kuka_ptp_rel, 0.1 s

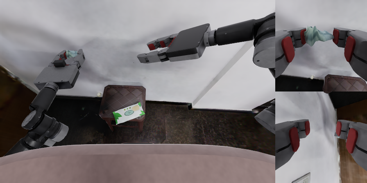R joints -50 81 -138 110 38 -72 6, 534 -36 532, 40 70 -60, -85 52 5, 75. L joints -72 -88 132 -115 68 49 -63, 600 344 461, 96 4 -28, 4 -100 1, 65. Torso joints 103. Base. Camera 80 1 976, 48 0 -87, 0 -100 0

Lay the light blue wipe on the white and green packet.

R: GRIP(74.3)
L: GRIP(64.6)
SET_base({forward -1.3, left -4.9, turn_left -0.51})
